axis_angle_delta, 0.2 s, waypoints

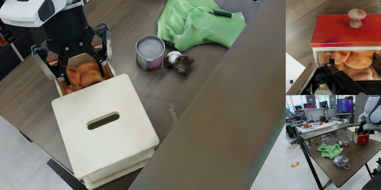R 649 -87 73, 31 -15 -94, 41 91 -1, 64. Camera 923 -218 562, -30 33 -89, 74 68 0

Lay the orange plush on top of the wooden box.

position: 0.0 -0.1 0.0; rotation: -0.26 -0.96 -0.09 0.5; gripper: 6.3
